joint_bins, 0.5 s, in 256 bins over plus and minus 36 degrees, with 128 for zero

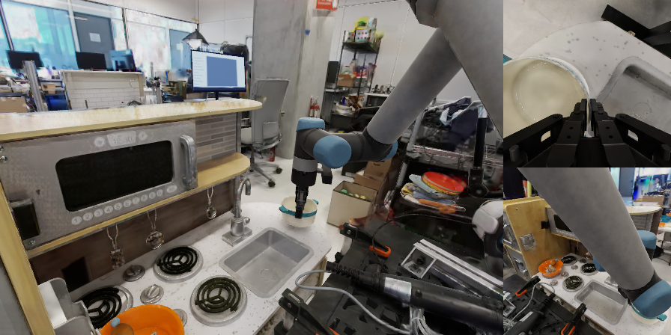R joints -215 -46 105 -148 -90 115, 569 -233 153, 0 0 -100, -50 86 0, 5. Camera 234 393 572, 61 -70 -37, -74 -67 5

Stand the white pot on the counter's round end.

127 132 127 125 128 127 0
